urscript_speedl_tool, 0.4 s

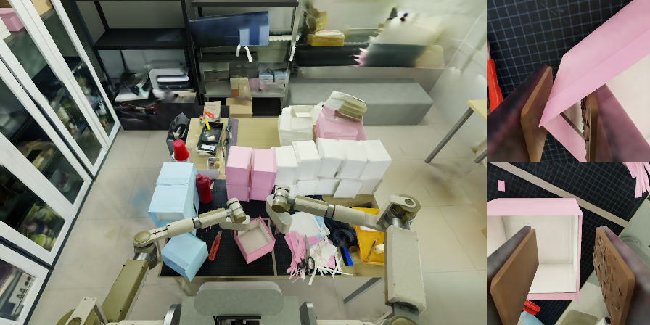R 145 1076 521, -2 100 -3, 46 -2 -89, 34. L -46 1219 562, 0 100 0, 99 0 -14, 16. Camera 1301, 0 76 65, 100 0 0

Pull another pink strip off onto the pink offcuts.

speedl(in_tool([-0.033, 0.007, 0.039, 0.01, -0.01, -0.01]), a=5) # right
rq_move(152) # right
speedl(in_tool([0.000, 0.000, 0.000, 0.00, 0.00, 0.00]), a=5) # left
rq_move(216) # left
